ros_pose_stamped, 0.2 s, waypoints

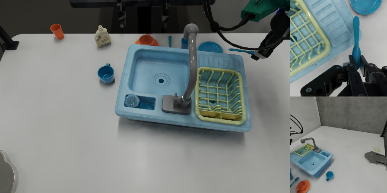R 510 316 161, -14 0 -99, -76 64 11, 15. Camera 867 -19 590, -46 0 -89, 1 100 0
pose: {position: {x: 0.5104, y: 0.3156, z: 0.1611}, orientation: {x: 0.421, y: -0.904, z: -0.032, w: 0.064}}
gripper: {position: 0.0154}

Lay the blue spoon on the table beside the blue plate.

pose: {position: {x: 0.4244, y: 0.3243, z: 0.1492}, orientation: {x: 0.249, y: -0.962, z: -0.022, w: 0.108}}
gripper: {position: 0.0000}
